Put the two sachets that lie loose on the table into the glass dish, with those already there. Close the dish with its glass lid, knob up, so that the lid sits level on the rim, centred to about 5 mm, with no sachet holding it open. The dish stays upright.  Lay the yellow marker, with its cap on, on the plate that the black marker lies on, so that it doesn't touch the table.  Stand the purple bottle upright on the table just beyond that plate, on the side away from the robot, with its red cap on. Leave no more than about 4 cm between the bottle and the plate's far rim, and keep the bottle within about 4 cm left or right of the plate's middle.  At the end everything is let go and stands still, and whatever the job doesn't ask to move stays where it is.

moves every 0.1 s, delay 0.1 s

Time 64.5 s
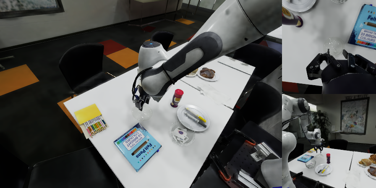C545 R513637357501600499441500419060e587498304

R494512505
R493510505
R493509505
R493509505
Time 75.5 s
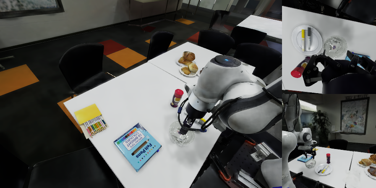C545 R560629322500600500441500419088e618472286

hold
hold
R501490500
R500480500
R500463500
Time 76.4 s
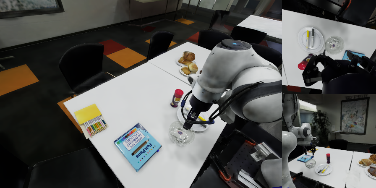C545 R561616322502600500441501419088e631469282

R499457500
R498474500
R498488500
R497497500
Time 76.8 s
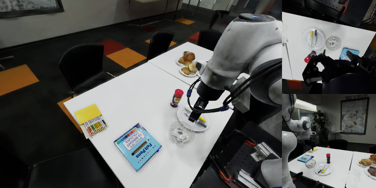C545 R561603322500600500441500419088e644467277

R497501500
R496502500
R496502501
R496502501
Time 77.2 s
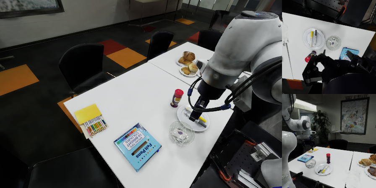C545 R561602322500600500441500419088e645467276

R496502501
R496502501
R496502501
R496501500
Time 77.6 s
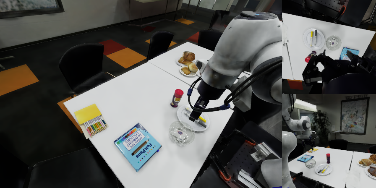C545 R561602322500600500440500420088e645467276

R497501500
R498500499
hold
hold
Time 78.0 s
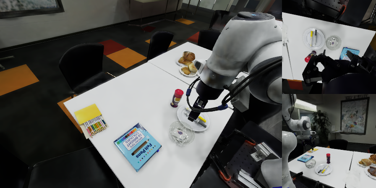C545 R561603322501600500440501420088e644467277

hold
hold
hold
hold
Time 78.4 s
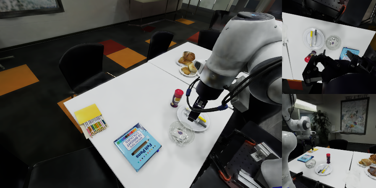C545 R560603322501600500441501420088e644467277

hold
hold
hold
hold
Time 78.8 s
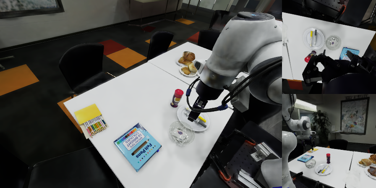C545 R560603322501600500441501420088e644467277

hold
hold
hold
hold
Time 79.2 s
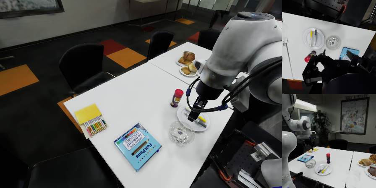C545 R560602322501600500441501420088e644467277

done
